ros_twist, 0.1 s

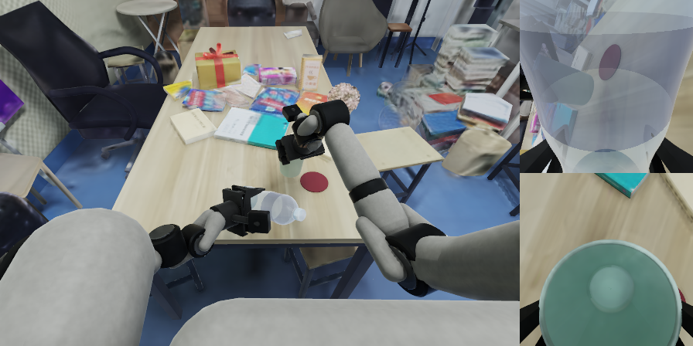R 620 -28 118, 50 20 -84, 37 -93 0, 74. L 459 61 100, 61 -71 -35, -56 -8 -83, 60. Base. Camera 63 60 606, 70 1 -71, 1 -100 0

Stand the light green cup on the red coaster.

right_twist: {linear: {x: -0.008, y: -0.033, z: -0.012}, angular: {x: 0.00, y: 0.02, z: -0.04}}
right_gripper: {position: 0.063}
left_twist: {linear: {x: 0.000, y: 0.000, z: 0.000}, angular: {x: 0.00, y: 0.00, z: 0.00}}
left_gripper: {position: 0.050}
cmd_vel: {linear: {x: 0.000, y: 0.000}, angular: {z: 0.00}}
